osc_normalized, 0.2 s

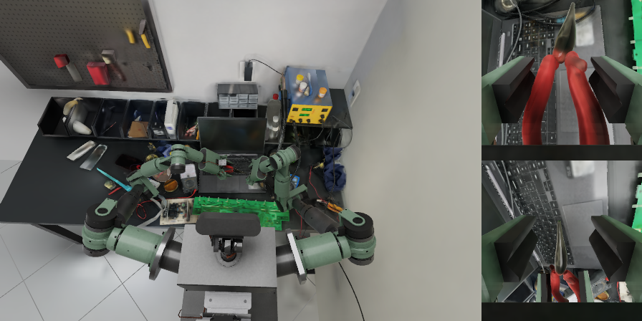R 384 -72 179, 32 24 -92, -94 21 -28, 44. L 410 24 161, 17 -58 -79, -98 -2 -19, 45. Camera -185 -22 1294, 50 0 -87, 3 -100 2

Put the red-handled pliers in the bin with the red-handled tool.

[0.004, 0.006, 0.012, -0.031, -0.066, 0.198, -0.16, 0.153, 0.298, 0.028, 0.123, 0.285, 0.383, 1.00]
